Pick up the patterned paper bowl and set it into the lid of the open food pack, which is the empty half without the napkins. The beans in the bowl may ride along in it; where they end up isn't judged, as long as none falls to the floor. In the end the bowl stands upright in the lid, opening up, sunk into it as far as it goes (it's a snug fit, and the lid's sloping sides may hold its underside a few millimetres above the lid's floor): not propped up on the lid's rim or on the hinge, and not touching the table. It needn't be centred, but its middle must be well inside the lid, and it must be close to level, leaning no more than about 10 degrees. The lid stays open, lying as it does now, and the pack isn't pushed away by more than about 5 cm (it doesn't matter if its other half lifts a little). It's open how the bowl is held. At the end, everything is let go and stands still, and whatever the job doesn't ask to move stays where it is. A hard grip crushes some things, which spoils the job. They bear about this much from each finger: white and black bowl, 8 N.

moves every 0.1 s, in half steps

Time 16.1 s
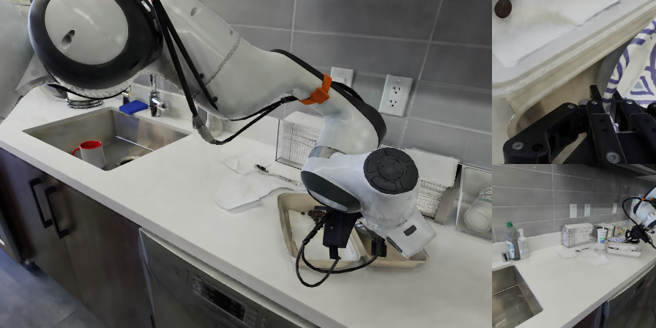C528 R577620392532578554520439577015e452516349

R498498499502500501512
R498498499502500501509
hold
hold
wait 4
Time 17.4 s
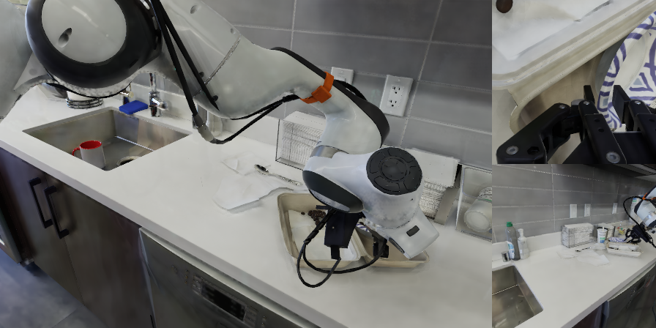C528 R578619391532578554520439576026e452515349

R487458454
R483450447
R482432450
R480420456
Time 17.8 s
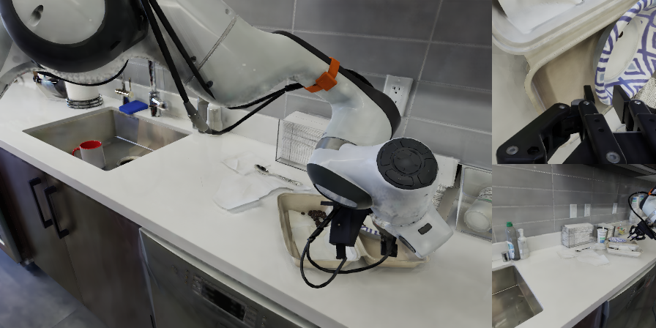C528 R578610384533577555520438576026e451510345

R480414471
R481414479
R481434488
R482454492
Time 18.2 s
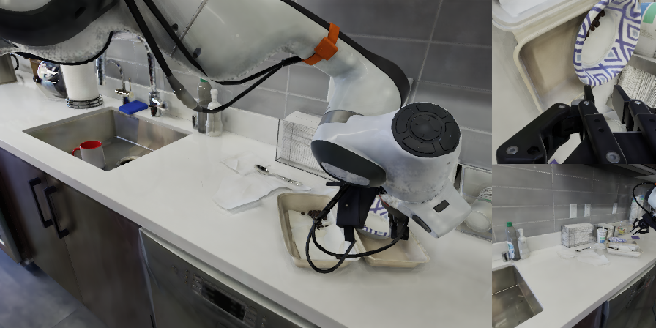C528 R577597381533576556519437575026e447503341

R483480495
R484498497
R489506496
R489508496
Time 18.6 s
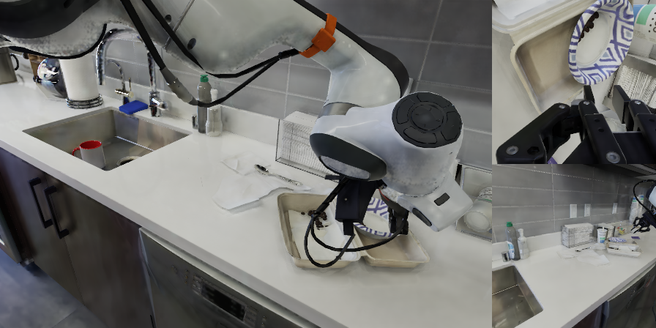C528 R576595381532576556519437575026e446502341

R491506495
R493504496
R494502498
R496500499
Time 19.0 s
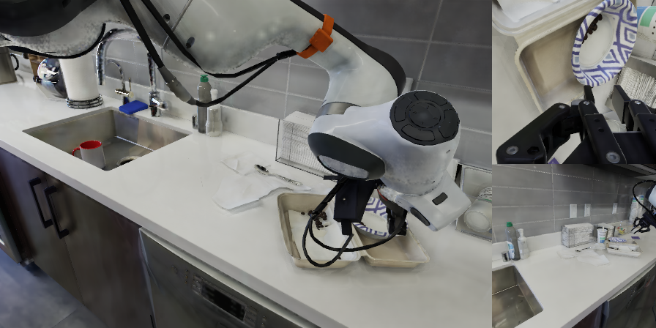C528 R575596381532577555520438576026e445502341

hold
hold
hold
hold
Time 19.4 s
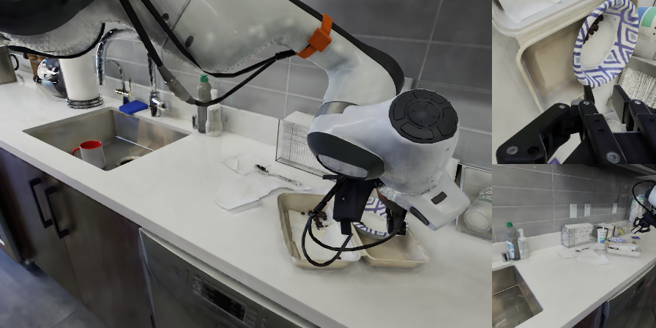C528 R575596381532578554520439576026e445502342

hold
hold
hold
hold
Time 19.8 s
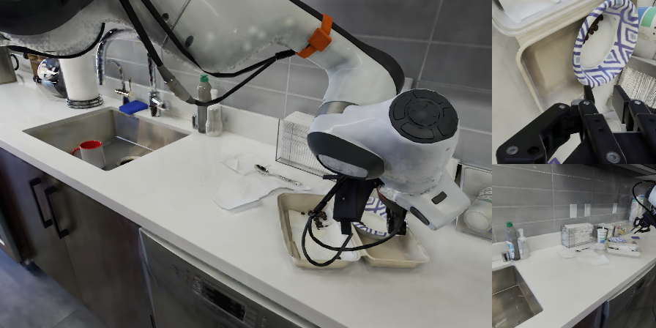C528 R575596381532578554520439576026e445501341

hold
hold
hold
hold
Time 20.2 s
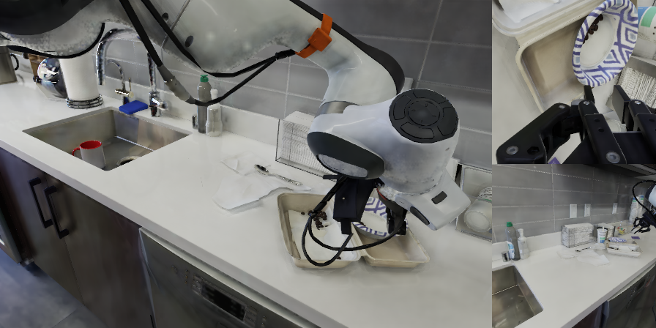C528 R575596381532578554520439576026e445501341

hold
hold
hold
hold
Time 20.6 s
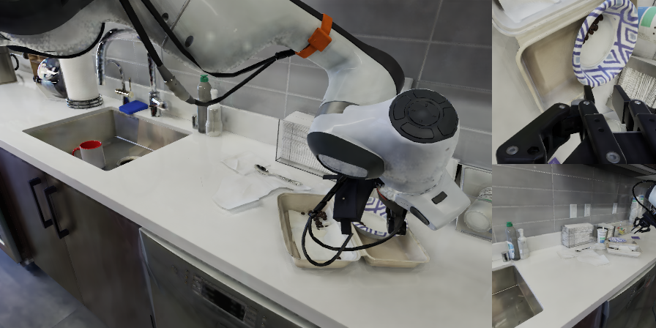C528 R575596381532578554520439576026e445501341

done
